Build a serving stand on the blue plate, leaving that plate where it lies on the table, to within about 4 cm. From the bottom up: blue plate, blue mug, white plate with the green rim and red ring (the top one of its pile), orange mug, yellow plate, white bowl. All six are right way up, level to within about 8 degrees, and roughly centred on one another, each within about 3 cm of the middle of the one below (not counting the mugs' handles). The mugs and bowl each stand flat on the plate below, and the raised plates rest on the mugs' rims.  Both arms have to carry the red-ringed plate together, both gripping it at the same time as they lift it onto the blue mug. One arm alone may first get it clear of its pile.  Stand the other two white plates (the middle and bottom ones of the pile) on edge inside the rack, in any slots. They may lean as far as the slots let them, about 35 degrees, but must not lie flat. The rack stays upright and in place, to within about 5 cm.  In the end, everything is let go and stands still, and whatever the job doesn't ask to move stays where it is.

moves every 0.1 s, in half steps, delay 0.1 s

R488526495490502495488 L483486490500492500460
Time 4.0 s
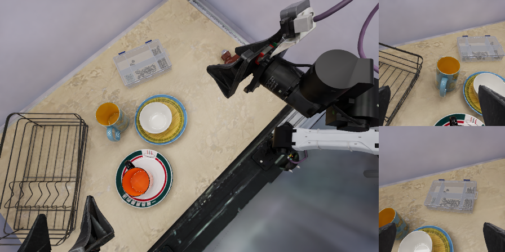C576 R514598314430514570571531563091 L441597237465504594593493535090

R477552490483504490488 L466474481500484500460
R463576485473508484480 L452460474500478500460
R457594484468510479488 L444444469502474502460
R463596487468514479491 L450440470504476502460
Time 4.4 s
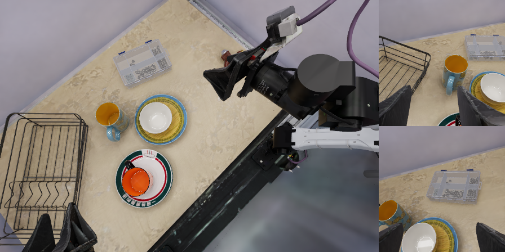C576 R510605311431523569572533561073 L436596235459506591591493542041

R469590487467516481487 L460448472504480502467
R473580486469516485488 L466458475502484502489
R475572488469516487492 L472462479502486502500
R473570488469516487488 L481468484502490502500
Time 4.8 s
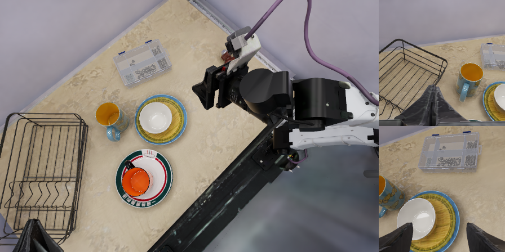C576 R504622308438543566579532552057 L430591232450506586586493551000

R469568483469516489488 L491474491504494502500
R466562481469512489491 L495478492
R464556477468512493490 L495478494
R460554476468510493491 L497478494
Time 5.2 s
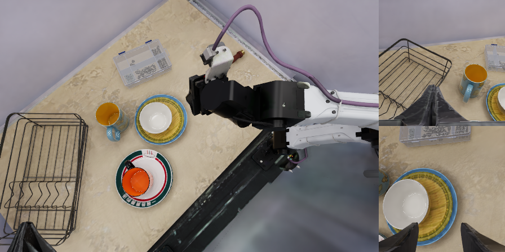C576 R499637306450560562586529542045 L429590231448507585585493552000

R460554476468510493493 L497478494
R458558476467510491500 L497478494
R458560478467512491500 L497482494
R458558478469512491500 L496490496
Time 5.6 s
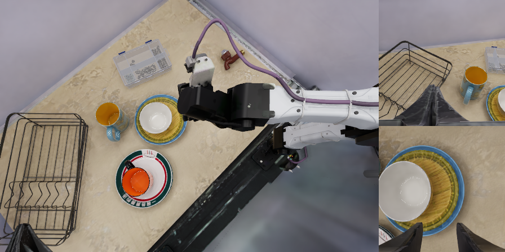C576 R494650302457572554590528534037 L429588231448505585585493553000

R462554481471512491500
R467544485475510492500
R471530489476510494500
R475520492480508496500
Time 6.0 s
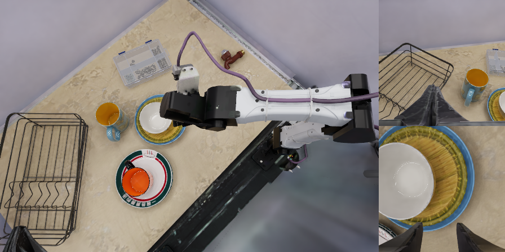C576 R489661298466583545593524526037 L428587230447504585584493553000

R478514494484508497500
R484510495488506497500
R486506497490506499500
R488504499492504499500
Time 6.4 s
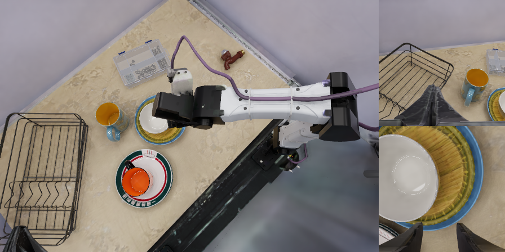C576 R486666296470587539595523522037 L428587230447504585584493553000

R488502501494504499500
R486500503494504499500
R486502501494504499500
R488496503496504500500
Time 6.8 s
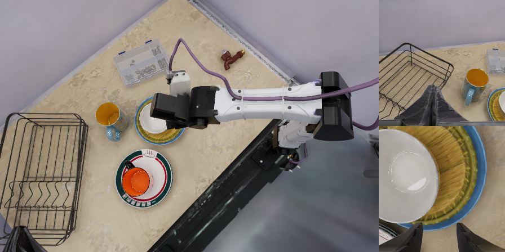C576 R486669295471589536595522520037 L428587230447504585584493553000

R492492503
R492486505
R494484505
R496486506
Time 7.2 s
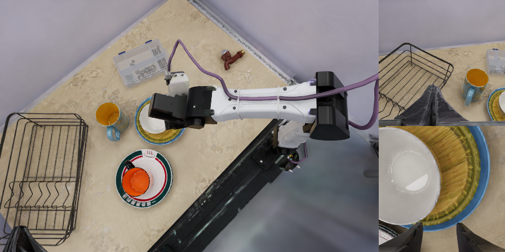C576 R485670294472590535596522519037 L428587230447504585584493553000

R496488506
R497490506
R499494506
R502498504
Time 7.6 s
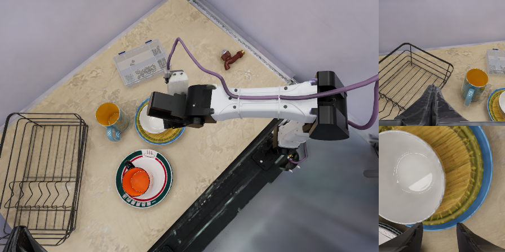C576 R484668295471589535595523519037 L428587230447504585584493553000

hold
hold
hold
hold
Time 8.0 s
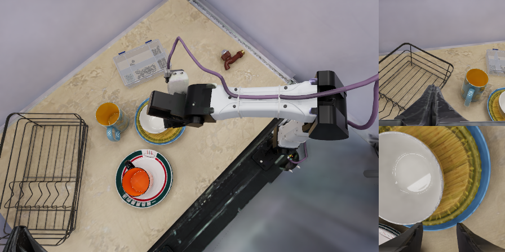C576 R484668295472590535596523518037 L428587230447504585584493553000

hold
R494516518 L508526505489500493514
R491530535 L515552507479502488508
R486546543 L525580510467502481512
R480558540 L531600509458502476500
R484552521 L522586502462498481505
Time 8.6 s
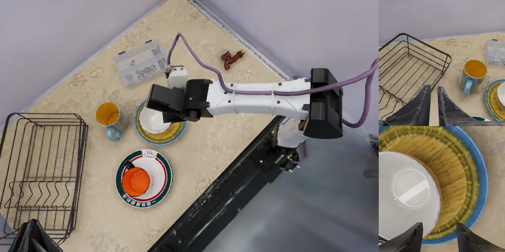C576 R484670300473589536596522515037 L429591232448510585585493553009

R487548509500492500500 L520590498460496480508
R490540505500494502500 L521588494460496480507
R492532503500494502500 L521572492467496483505
R494536505 L525578494466498481507
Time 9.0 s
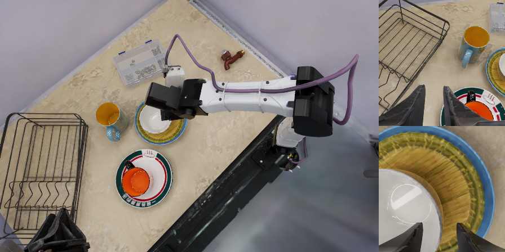C576 R481676303473589536596523516037 L433606234451533581585494553020

R496540506 L527582494464496481507
R498536504 L523570494467498483505
R500530500 L525580494463498483508
R502520496 L527584492462498481507
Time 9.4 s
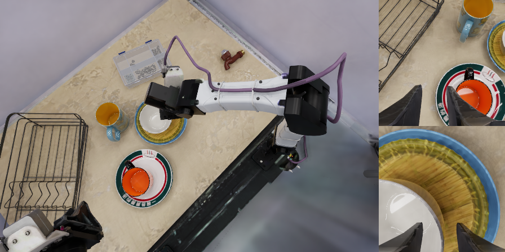C576 R480680305473589537596523516037 L437617236456550575584495553027

R502516496 L525568490467498485505
R504516494 L529576490465498483500
R506516495 L531582491464498481500
R506514495 L527570488467498485500
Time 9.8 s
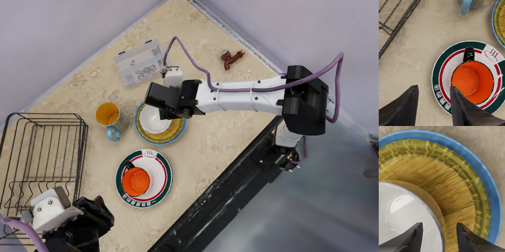C576 R479681305472589536596523516037 L440628237461565565584496554033

R502508496500496500487 L529578488463500483500
R498502500500498502487 L531584487461500483500
R498498500500500502490 L527574484465500485500
R500498500500500500475 L533582485461502483500
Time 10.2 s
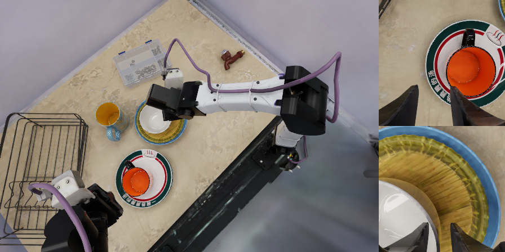C576 R480682304472589535596523518025 L442637239466575556584497555033

R502498500500500500476 L536588483460502480500
R502498500500500500486 L534576483465502483500
R500496500 L534572481467502481500
R498496500 L534564479469504483500
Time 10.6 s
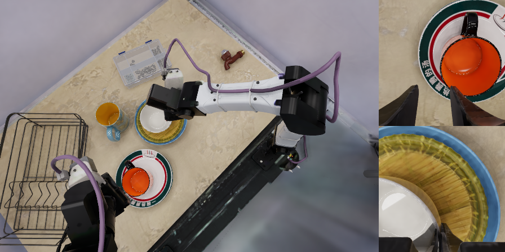C576 R480683304472589535596522519005 L445648240471586543583500556033

R498496500 L530550476475504486500
R498496502 L526540474479504488500
R498476500 L522522472485504493500
R500460500 L519516471488504495500
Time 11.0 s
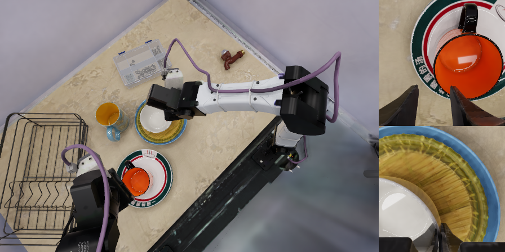C576 R480683304472589535596522519005 L447654241476590536583500556033

R500448500 L519516471488504495500
R498448502 L519516471488504495500
R490440503501502506496 L516514475490504495500
R484434505503502510496 L512508481492502497500
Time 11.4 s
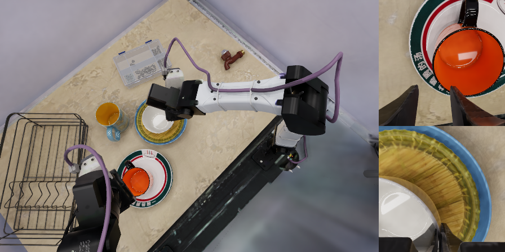C576 R483682304476591534597518518005 L448655240478592533584500555033

R482430504503502512496 L505500488
R482430504503502512496 L500496496
R482432504503502512496 L498496500
R482436504503502512496 L498496502
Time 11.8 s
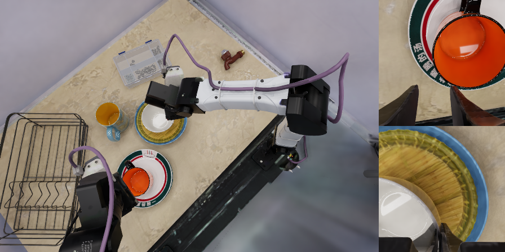C576 R483678304477591534597517518005 L450656237479593531584501554033

R482436504503502512496 L498498504
R484440505503502512496 L498498504
R482444504503502514496 L498498504
R482448504503502514496 L498498504
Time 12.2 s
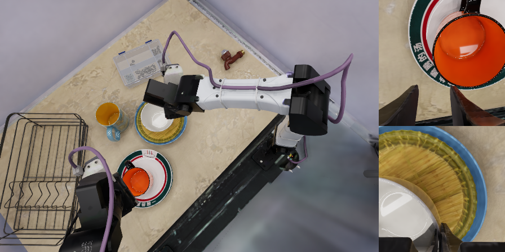C576 R483676304478591534597517518005 L450656237479593531584501554033

R482452504503502514496 L500498504
R482454504503502514496 L500498504
R480454504503502514496 L500498504
R479458506503502514496 L498498504
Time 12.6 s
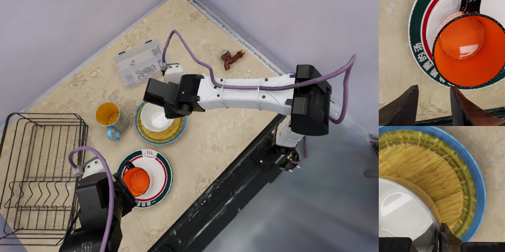C576 R483674304477591534597518518005 L450656237479593531584501554033

R484470505503502510496 L498498504
R492488501 L498498504
hold
R500508500 L498498504
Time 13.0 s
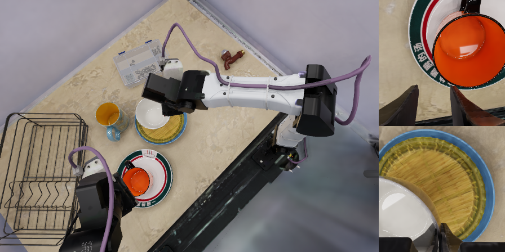C576 R480669304472589535596523518005 L450656237479593531584501554033

R500508500
R502508500
R502508500
R502508500
R502508502
R502508502
R502508502
R502508502
R510506529500508498496 L491518511
R519504556500518498496 L482536521504500500500
R527500581500528498496 L482546523
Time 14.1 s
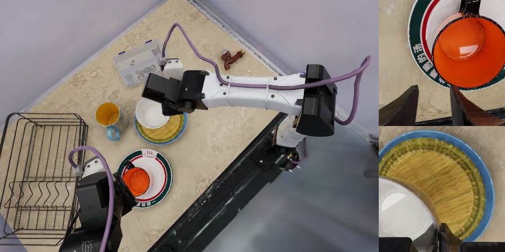C576 R480669305472589536596523517005 L449656238479592532584501554033

R532496595500534498496 L483554517
R530494595498534498496 L487554509
R520490568498524498496 L490542505
R518488566500524500496 L492538501
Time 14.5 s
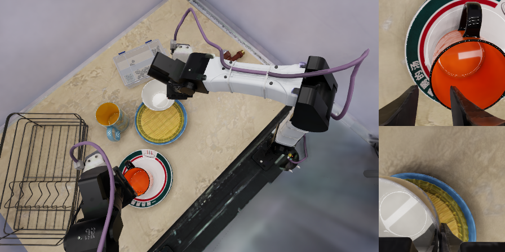C576 R485669318479589539597522502005 L447661242478592533583500555033

R522488568500526500496 L494534499
R529486581498530498496 L494538496
R524488570498526498496 L497536492494504497500
R526488574498528498496 L497536492494504497500
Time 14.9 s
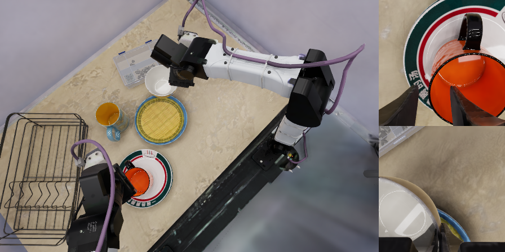C576 R488668331484589542597523488005 L446664244477591534583500555033

R528490571498528498496 L499536492494504497500
R529488579498532498496 L497540494494502497500
R525490564498526500496 L497538490494502497500
R530490569498528498496 L499530488494502497500
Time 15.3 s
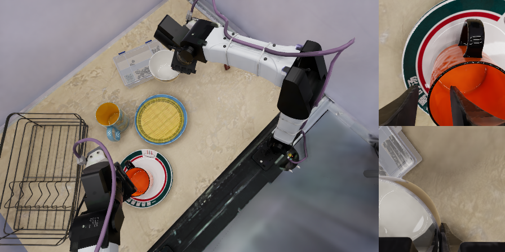C576 R491667342491589544594523474005 L446667246477591534584500555033

R530492571498528498496 L499524486494502497500
R531492581498532498496 L499520484494502497500
R528496569498528498496 L500520482494502497500
R534500567498530496496 L500520482494502497500
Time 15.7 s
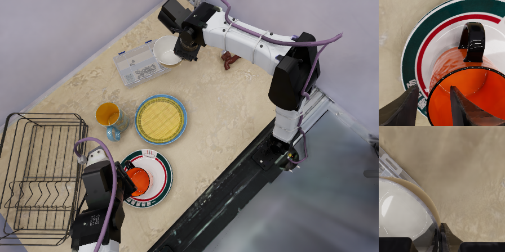C576 R494666354496590544589523461005 L445668246477591534584500555033

R533504565496530496496 L501518484494502497500
R534506577498532498496 L503510490
R531506565498528498496 L502504496
R537516563498528496496 L502500498500502498490
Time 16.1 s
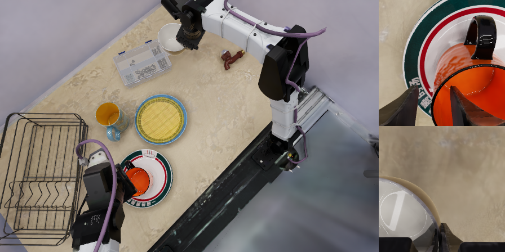C576 R497667366503590544583523448005 L445670244478592532584501554033

R533522561498530496496 L500500498500500498490
R529526563498530498496 L500500500500500498493
R526546552498528498496 L500498500500500500476
R527562538498524496496 L502498500500500500477
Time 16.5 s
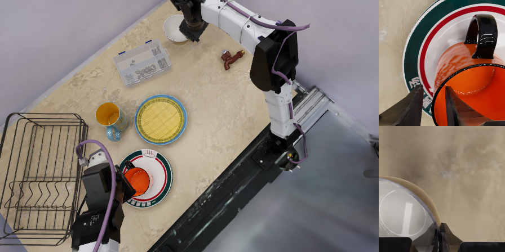C576 R500672376509590543575522438005 L445670244479592532584501554020

R518558520498516496496 L500498500500500500485
R507552511500510498496
R506548504
R506544503
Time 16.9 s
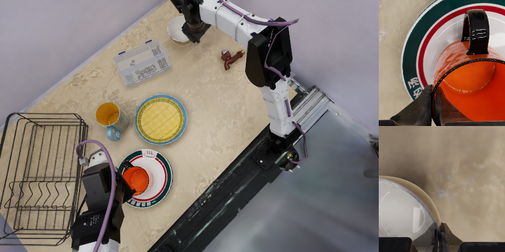C576 R502679379513590541570521432005 L445670244479592533584500554004

R506540504 L500478498
R506532504 L500462498
R508528503 L500450498
R508522501 L498442504
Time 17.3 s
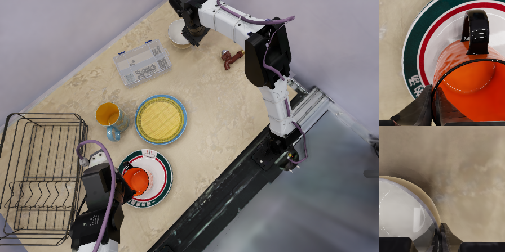C576 R502684380513590541570521431005 L446670243480593530584501554004

R510520501 L495438514508500503497
R510516501 L495440516510500503497
R510516499 L495446514510500503497
R510518497 L497446512510500503497
